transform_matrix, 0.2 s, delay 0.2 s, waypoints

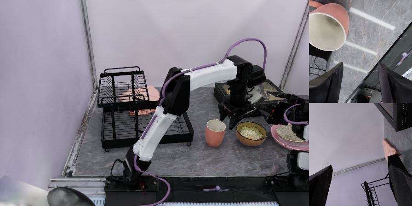R 289 -266 191, 97 13 -19, -21 21 -95, 84. L 169 -69 178, 13 -14 -98, -91 -41 -6, 50. Camera -625 226 790, 83 -1 -55, 0 -100 0
right matrix: 0.081 -0.214 0.973 0.289 -0.970 0.209 0.127 -0.266 -0.231 -0.954 -0.191 0.191; gripper: 0.084
left matrix: 0.391 -0.911 0.132 0.169 -0.902 -0.408 -0.145 -0.069 0.185 -0.062 -0.981 0.178; gripper: 0.050

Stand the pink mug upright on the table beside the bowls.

right matrix: 0.076 -0.212 0.974 0.289 -0.972 0.204 0.120 -0.266 -0.224 -0.956 -0.190 0.191
left matrix: 0.386 -0.912 0.135 0.170 -0.902 -0.404 -0.151 -0.072 0.193 -0.063 -0.979 0.176
